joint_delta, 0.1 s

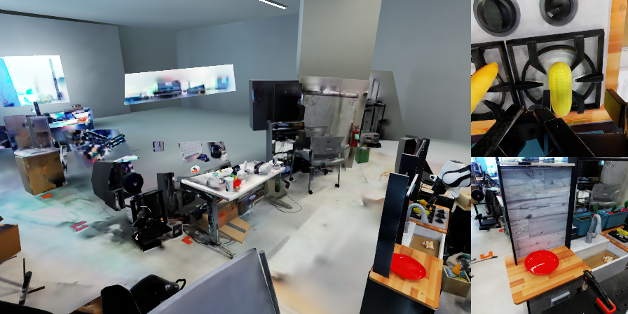R joints -49 68 15 -73 -11 148 -32, 613 -449 113, 20 1 -98, 6 100 2, 58. Camera 553 1550 992, 65 -69 -33, -73 -69 0

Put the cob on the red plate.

R489537517552491497431500
